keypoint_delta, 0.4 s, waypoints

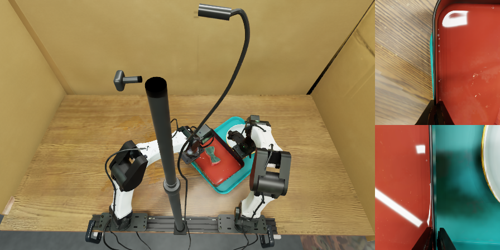R 224 899 444, -21 98 2, 81 16 57, 3. L 6 887 436, 2 98 20, 80 -13 58, 2. Camera 994, -1 82 57, 100 2 0

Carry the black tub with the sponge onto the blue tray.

R526513505500500508492498504 L526509497493498504501497509
